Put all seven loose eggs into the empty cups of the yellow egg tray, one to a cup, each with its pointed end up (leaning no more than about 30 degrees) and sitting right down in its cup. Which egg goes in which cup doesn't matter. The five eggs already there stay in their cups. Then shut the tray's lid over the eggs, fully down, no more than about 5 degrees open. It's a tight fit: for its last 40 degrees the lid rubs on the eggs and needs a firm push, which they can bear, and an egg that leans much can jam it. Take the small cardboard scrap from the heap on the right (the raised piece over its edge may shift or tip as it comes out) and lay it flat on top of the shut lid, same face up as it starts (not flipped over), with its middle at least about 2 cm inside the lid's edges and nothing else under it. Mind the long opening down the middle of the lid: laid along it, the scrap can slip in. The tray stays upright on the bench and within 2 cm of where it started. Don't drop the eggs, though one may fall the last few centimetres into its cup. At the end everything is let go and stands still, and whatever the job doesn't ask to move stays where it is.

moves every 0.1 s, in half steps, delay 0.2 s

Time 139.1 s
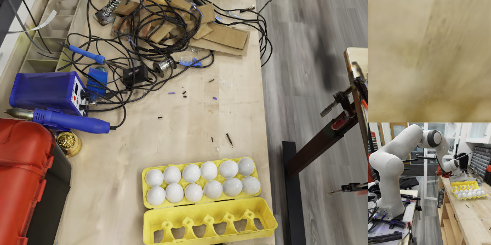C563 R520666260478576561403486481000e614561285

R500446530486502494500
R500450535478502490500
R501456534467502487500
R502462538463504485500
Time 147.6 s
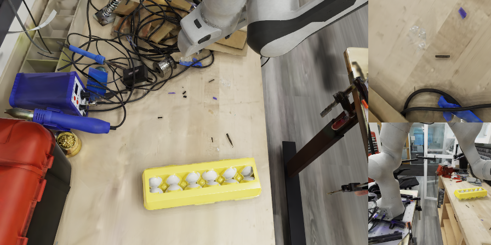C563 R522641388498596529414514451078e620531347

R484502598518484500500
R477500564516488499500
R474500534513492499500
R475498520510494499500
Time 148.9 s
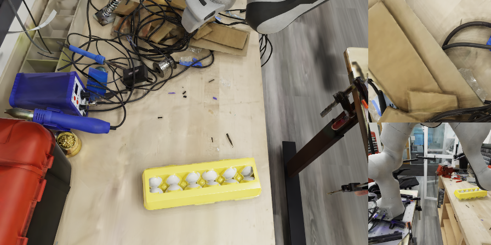C563 R521641411493592539421519442078e618534354

R503498497
R503498497
R503498497
R503498497
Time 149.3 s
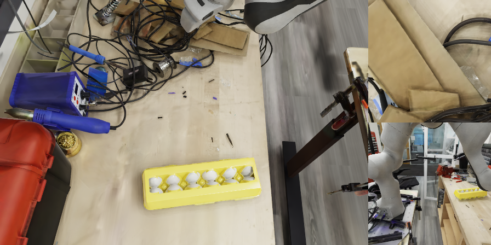C563 R521642411494591540420520443078e617535354

R503498497
R503498497
R503498497
R503498497
R503498497
R503498497
R503498497
R503498497
R503498497
R504498499
R506500497
R507502496
R507518499496502498500
R507530502493502495500
R504552510490502492500
R498570518486502491500
R490588525482500489500
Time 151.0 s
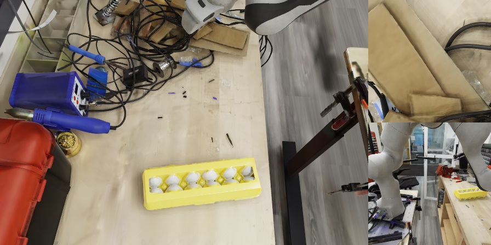C563 R522643411496592539420521443078e617536355

R481596533481500488500
R473598535479500489500
R468598537479500489500
R466588534482500492500
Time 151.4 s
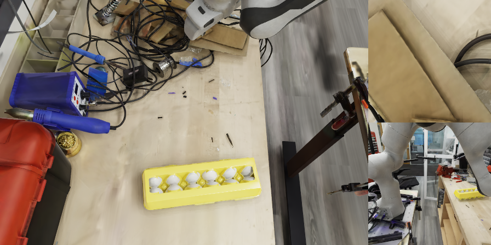C563 R524652413502594534421523443078e614540359

R466576531483498493500
R466556525486498496500
R469540520489498497500
R474524513492498500500
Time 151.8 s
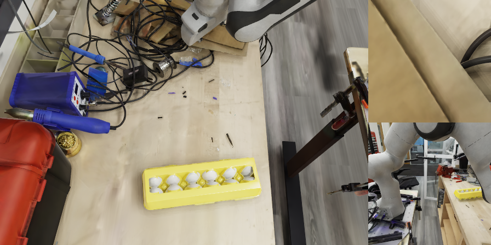C563 R523663417507595529422524442078e610549364

R477518507493498501500
R481514503491498502500
R484514501491498502500
R486516502491498502500
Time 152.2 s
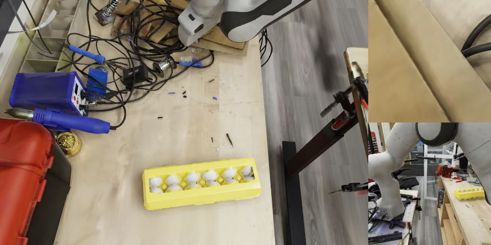C563 R521665419509596528422524442078e608553365

R486516502491498502500
R487514504493498501500
R490512504
R494508503
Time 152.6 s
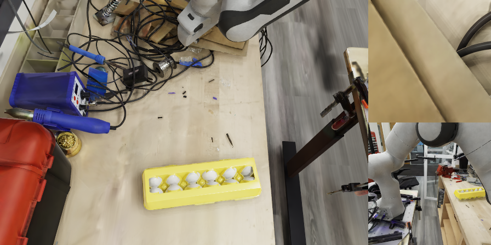C563 R521666419508596526422522441078e608553366

R496504501
hold
R500496497
R503494497
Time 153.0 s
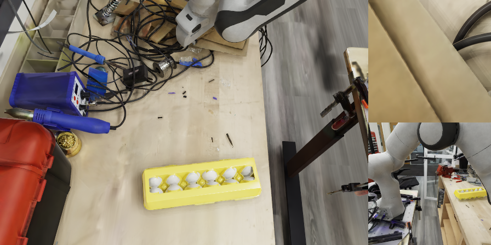C563 R519668420507597524422521441078e607555366

R503496497
R504496499
R504496499
R504496499
R504496499
R504496499
R504496499
R504496499
R504496499
R504498499
R504498499
R504500499
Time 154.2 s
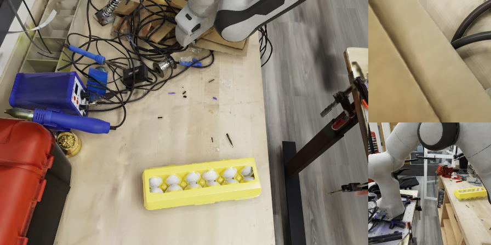C563 R519667420508597524422521441078e607555366

R504500499
hold
R501504501
R500510503
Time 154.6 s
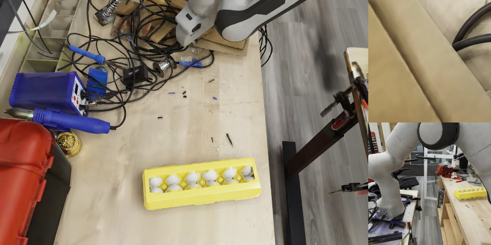C563 R519667419508597524422521441078e607555366

R498512504
R497514506
R497512506
R495512507
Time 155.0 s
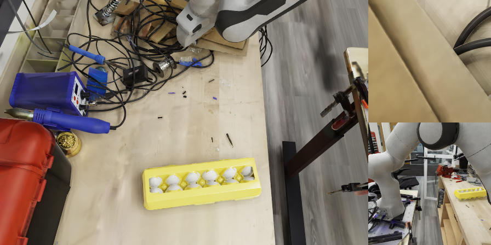C563 R520667419508597524423521440078e607555366

R494510505
R494510505
R494510505
R494510505
R494510505
R494510505
R493508504
R493506504
R493502504
R494500505
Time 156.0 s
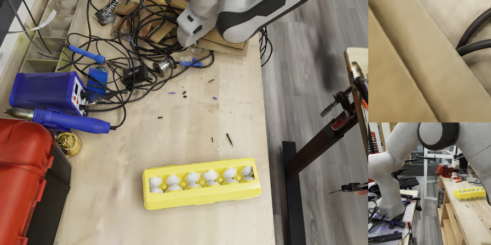C563 R520669419508597524422521440078e607555366

R496500504
R496500504
hold
hold
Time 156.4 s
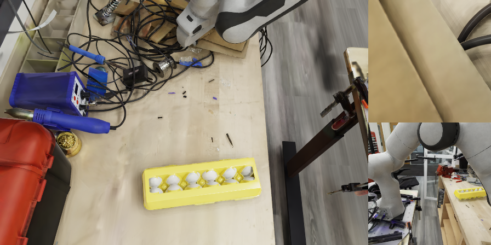C563 R520669420507597524422521440078e607556367

hold
hold
R501502499
R501504499
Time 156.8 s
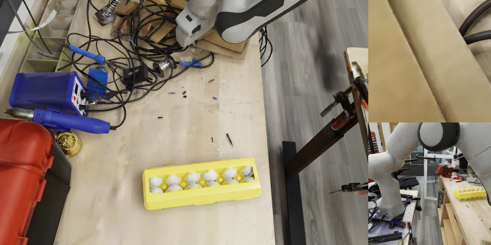C563 R519669420507597524422521440078e607556367

R501504499
R501504499
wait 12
R501502499501500499495
R501502499501500499495
R503502500501500499495
R503502500501500499495
R503502500500500500495
R503502500500500500495
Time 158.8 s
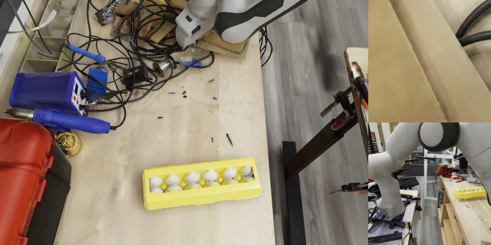C563 R519669420507597524422521440070e607557367

R503502500500500500495
R503502500500500500495
R503502500500500500508
hold
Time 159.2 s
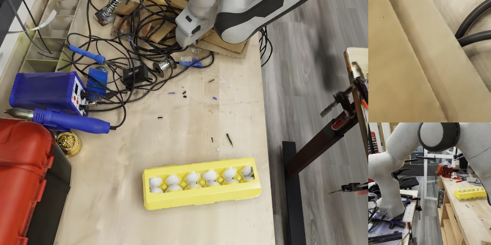C563 R519669420507597524422521440070e607557367

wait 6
R503494500
R503486500
R503482500
R503478500
R504478499
R506478497
R515478489
R524478481
R531470475
R540462467
R537428467
